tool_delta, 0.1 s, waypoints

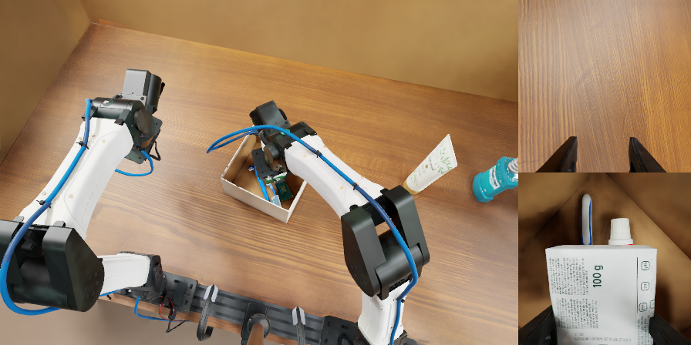R 28 752 366, -9 95 29, 96 0 29, 51. L -280 662 381, -36 87 33, 37 -19 91, 34. Camera 832, 0 91 42, 100 0 0

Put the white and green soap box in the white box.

R489501525500494499495 L500500500500500501501
